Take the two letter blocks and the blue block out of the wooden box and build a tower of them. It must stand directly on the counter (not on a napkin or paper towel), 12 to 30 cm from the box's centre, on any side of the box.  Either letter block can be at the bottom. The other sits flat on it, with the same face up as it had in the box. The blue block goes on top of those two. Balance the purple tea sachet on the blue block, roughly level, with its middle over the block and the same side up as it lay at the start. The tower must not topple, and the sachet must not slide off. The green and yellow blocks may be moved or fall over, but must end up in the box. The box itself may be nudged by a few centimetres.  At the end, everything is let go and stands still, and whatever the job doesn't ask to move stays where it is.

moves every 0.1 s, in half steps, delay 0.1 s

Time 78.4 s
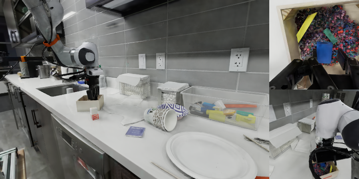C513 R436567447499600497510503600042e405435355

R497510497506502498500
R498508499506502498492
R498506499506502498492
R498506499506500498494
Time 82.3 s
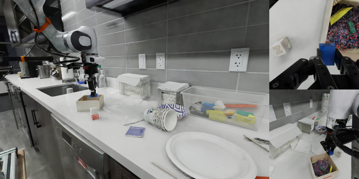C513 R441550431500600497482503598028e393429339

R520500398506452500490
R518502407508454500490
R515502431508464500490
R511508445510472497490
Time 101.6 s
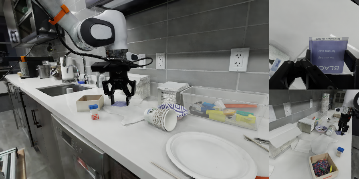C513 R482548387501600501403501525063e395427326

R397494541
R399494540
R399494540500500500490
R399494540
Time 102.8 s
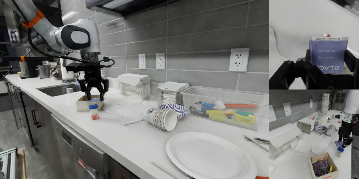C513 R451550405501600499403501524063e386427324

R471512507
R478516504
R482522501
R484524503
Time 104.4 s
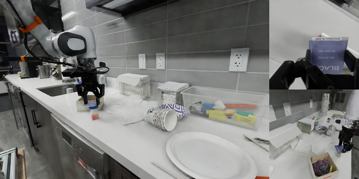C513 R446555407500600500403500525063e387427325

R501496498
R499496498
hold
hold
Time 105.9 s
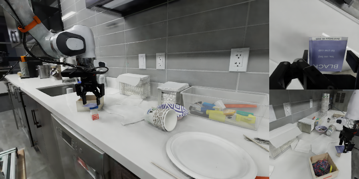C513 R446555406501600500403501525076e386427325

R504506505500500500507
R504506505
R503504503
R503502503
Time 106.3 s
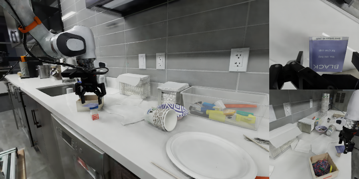C513 R446556406501600500403501525088e386427325

R503500503
R503498503
R502496501
R502496501
R502482501
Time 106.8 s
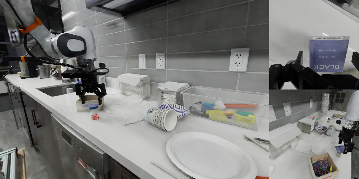C513 R446556407501600501403501525088e387427325

R500468500
R499446498
R496428493
R493412490
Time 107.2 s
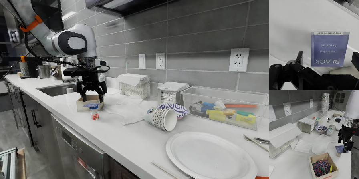C513 R447554408501600501403501526088e387427325

R492406488
R492408486
R489412484
R489438484
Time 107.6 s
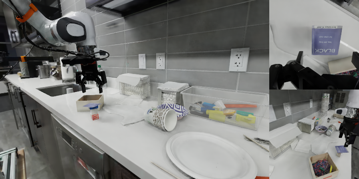C513 R448541409502600501403501525088e382427320

R491462484
R492482486
R492492486
R492496488
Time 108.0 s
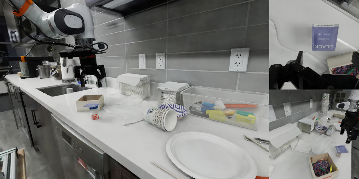C513 R447535408502600502403502525088e380427317

R492494488
R493494490
R496494493
R498494494
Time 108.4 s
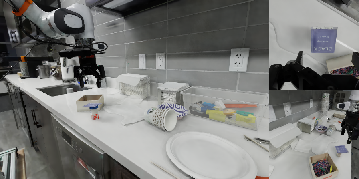C513 R447535407501600500403501526088e379427317

R499496498
hold
hold
hold
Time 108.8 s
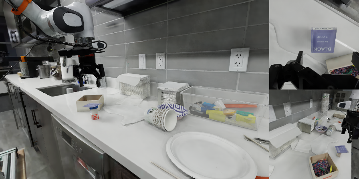C513 R447534407501600500403501526088e379428316

hold
hold
hold
hold
hold
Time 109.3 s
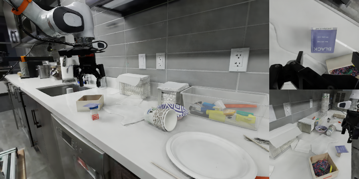C513 R447534407501600500403501525088e379428316

hold
hold
hold
hold
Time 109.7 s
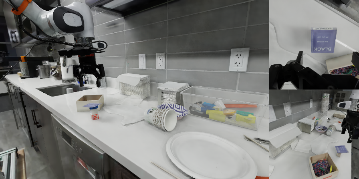C513 R447534407501600500403501525088e379428316

hold
hold
hold
hold
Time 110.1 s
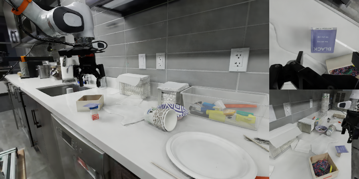C513 R447534407501600500403501525088e379428316

hold
hold
hold
hold
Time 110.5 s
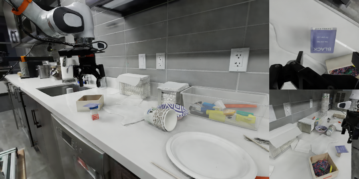C513 R446534407501600500403500525088e379428316

done
